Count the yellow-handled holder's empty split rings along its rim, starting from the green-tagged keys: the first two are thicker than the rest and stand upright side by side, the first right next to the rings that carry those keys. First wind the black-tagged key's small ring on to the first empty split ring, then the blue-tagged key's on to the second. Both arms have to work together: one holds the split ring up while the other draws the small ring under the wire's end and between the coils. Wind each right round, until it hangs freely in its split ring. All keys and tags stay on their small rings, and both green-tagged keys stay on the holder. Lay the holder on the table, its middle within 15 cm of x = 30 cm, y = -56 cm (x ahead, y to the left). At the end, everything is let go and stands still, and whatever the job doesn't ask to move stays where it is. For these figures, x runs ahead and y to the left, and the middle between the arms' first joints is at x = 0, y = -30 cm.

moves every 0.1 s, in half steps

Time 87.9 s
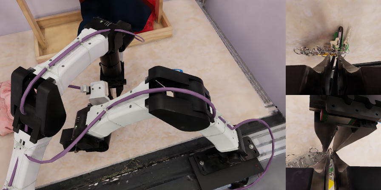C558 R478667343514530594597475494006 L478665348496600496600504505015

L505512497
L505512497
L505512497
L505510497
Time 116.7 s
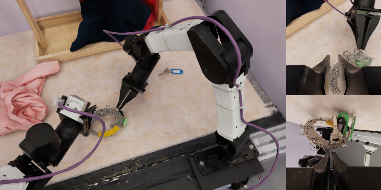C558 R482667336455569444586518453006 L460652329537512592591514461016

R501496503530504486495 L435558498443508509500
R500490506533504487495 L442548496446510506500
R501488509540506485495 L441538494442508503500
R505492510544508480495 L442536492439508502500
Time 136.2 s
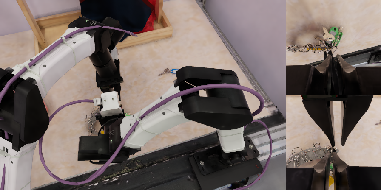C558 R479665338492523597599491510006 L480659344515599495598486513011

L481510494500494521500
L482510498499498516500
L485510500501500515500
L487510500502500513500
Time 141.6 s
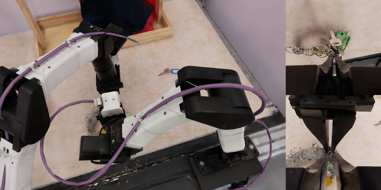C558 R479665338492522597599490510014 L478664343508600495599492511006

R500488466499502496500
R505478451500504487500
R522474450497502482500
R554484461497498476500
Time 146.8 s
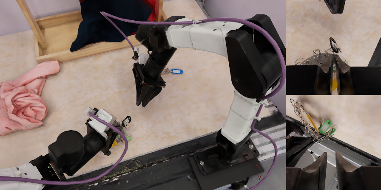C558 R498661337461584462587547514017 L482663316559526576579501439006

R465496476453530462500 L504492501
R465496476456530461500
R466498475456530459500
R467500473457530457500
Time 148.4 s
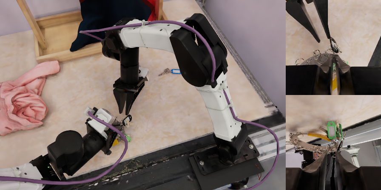C558 R487665331501582443593478470017 L482662316559525576579501439006

R472502470483510493500
R472502470483508495500
R472502474482508496500
R478500478482508496500
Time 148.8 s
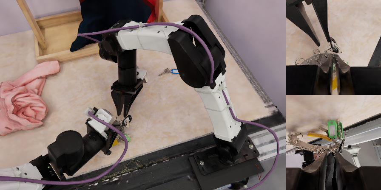C558 R485665330502582443592477470017 L482662316559526576579501439006

R481500481482508496500
R481500481482508496500
R481498481482508498500
R483498480482508496500
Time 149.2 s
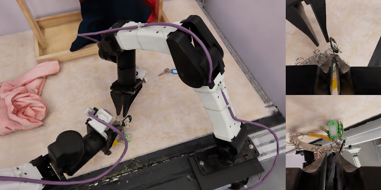C558 R485666330502582442592476469017 L482662316559526576579501439006

R483498480484508499500
R487492481485506500500
R490490486491504503500
R492490491493504502500 L502496501
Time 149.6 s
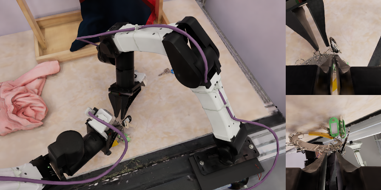C558 R483666328501578438591473468017 L482663316559526576579501439006

R497496497 L502496501
L502496501
L502496501
L502496501
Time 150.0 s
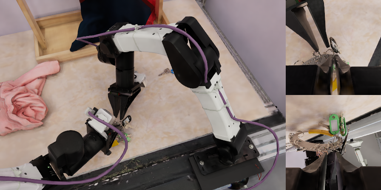C558 R483665327501577436591473468017 L482662316559526577579501439006

L502496501
L502496501
L502496501
L502496501
L502496501
L502496501
L502496501
L502496501
L502496501
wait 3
R502496507
R503488511
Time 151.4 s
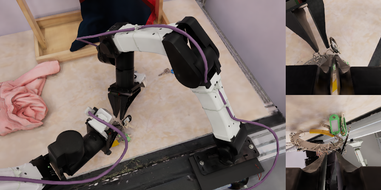C558 R482665327501577436591473468017 L482662316559526577579501439006

R506486508
R508484502
R513488498
R514486496
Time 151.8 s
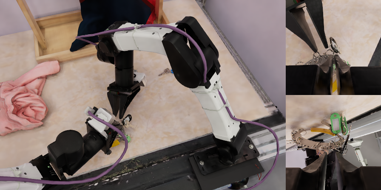C558 R482664328501577436591473468017 L482662316559525577579501439006

R513488498
R513490498
R513496498
R513500498
R513504498
R513508498
R511512499
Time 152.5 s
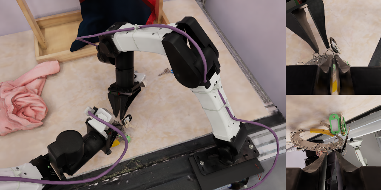C558 R483665327501577436590472468017 L482662316559525577579501439006

R510516501
R511516499
R511514499
R508510501
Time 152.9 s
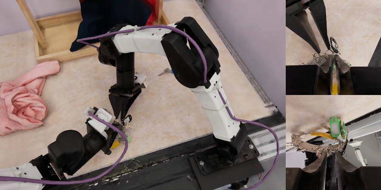C558 R483666327501576436590472468017 L482662316559526577579501439006

R506506502
R506506502
R508506502
R508506502
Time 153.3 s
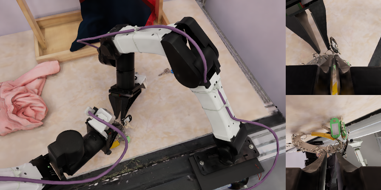C558 R483667327501577436591472468017 L482662316559526577579501439006

R506504502
R505500504
R503498503
R502496501
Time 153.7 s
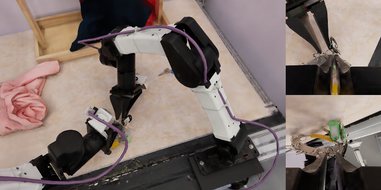C558 R484668327501577436591472469017 L482662316559526577579501439006

R502494501
R500492500
R500492500
R500492500
R500494500
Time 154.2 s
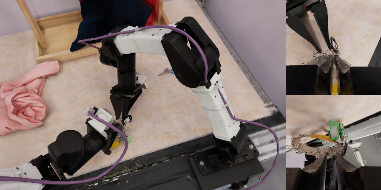C558 R484668327501577436591473468017 L482662316559526577579501439006

R500496500
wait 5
R503494509497508495500
R505488518495516488500
R515484519495522484500
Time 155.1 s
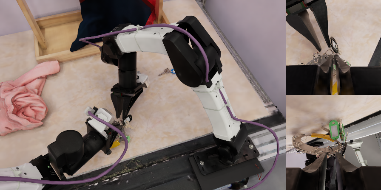C558 R485667329500577436590471466017 L482662316559525577579501439006

R520484515495524482500
R523486505495522484500
R528488496497518484500
R525490493496514486500
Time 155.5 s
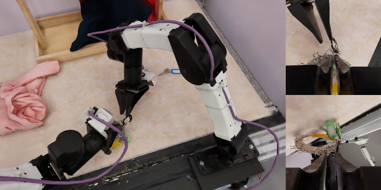C558 R488665330499576435585466459017 L482662316559525577579501439006

R517496493495510488500
R511502493497508491500
R508508488496506492500
R505510485496504492500
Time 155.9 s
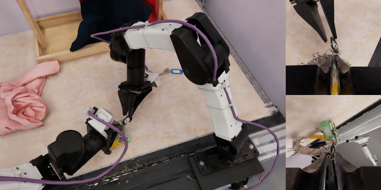C558 R490666329500575434583463458017 L482662316559525577579501439006

R498510487
R493512487
R493516487
R493514487
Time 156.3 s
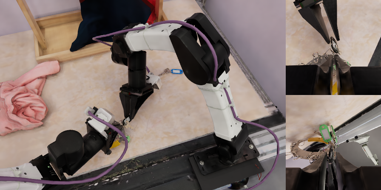C558 R491667328501575433582461458017 L482662316559525577579501439006

R490510491
R490504493
R490500493
R490500491
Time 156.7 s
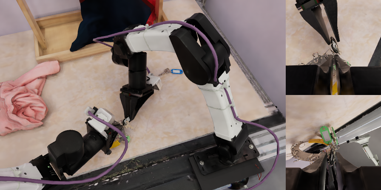C558 R491668328500575434582462457017 L482662316559525577579501439006

R490500491
R492500493
R493500496
R496500499
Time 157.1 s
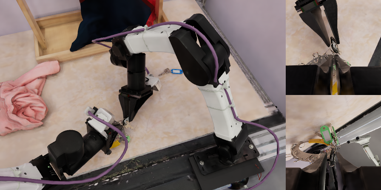C558 R490668327500575434581462456017 L482662316559525577579501439006

hold
hold
hold
R499498497499500502482
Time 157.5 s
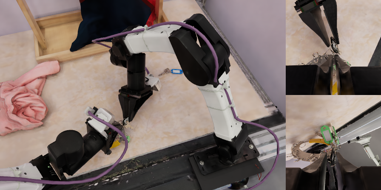C558 R490668327500575434581462456014 L482662316559525577579501439006

R499500497499500502482
R501500498500500500489
hold
hold
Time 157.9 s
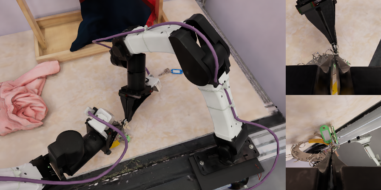C558 R490668327500575434581461456002 L482662316558526577580501439006

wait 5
R503500505
R505502510
R507504513
R510504514
R510508516
R510512514
R508516513
R508520513
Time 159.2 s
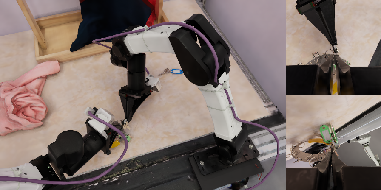C558 R490668327500575434581462456002 L482662316559526577579501439006

R507524511
R506530508
R505530510
R505530512 L499496502
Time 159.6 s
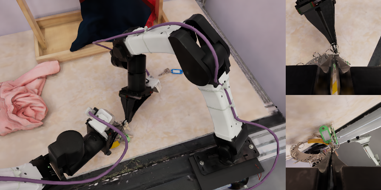C558 R490669326499575433582462457002 L482663316559527576579501439006

R504528514 L499494504
R505528512 L499494504
R505528512 L499494504
R505528512 L499494504
R504526514 L499494504
R506526514 L499494504
R505526512 L499494504
R505526512 L499494502
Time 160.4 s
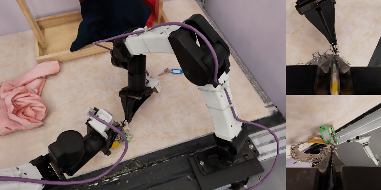C558 R490670326499574433582462457002 L482663316559527576579501439006

R500500500500500500499 L501494503
R500500500 L501492503
L503490503
L503490503
R502494501 L503490503
R504492499 L503490503
R507488498 L503490503
R508486496 L503490503
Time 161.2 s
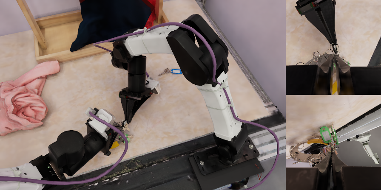C558 R490670326498573432582462457002 L482663316559528576579501439006

R511486497502500501498 L503490503
R515486499 L503490503
R515488499 L503492503
R516490501 L501492503
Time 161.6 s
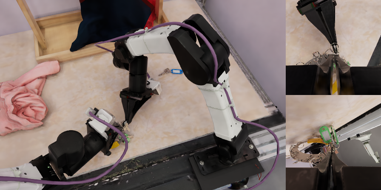C558 R490670326496572431582462456002 L482663316559527576579501438006

R518492504 L501492503
R517496505505498497498 L501494503
R517500507506496495498 L501494503
R516504509508496496499 L499496502
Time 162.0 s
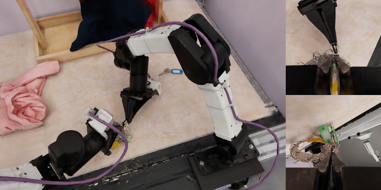C558 R490670326495571430582462456002 L482663316559527576579501438006

R513508511508496496499 L499496502
R513512512508496496499 L499496502
R513514512508496496499 L499496502
R513514512508496494498 L499496502
